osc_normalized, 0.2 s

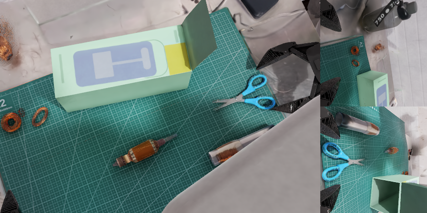R 297 -226 31, 3 87 -49, 100 -4 0, 92. L 266 341 184, 78 -21 -59, -27 -96 -1, 92. Camera 152 64 826, 23 -8 -97, -33 -94 0

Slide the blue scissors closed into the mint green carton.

[-0.006, -0.001, -0.035, 0.000, 0.000, 0.000, -1.00, 0.000, 0.000, 0.000, 0.000, 0.000, 0.000, -1.00]
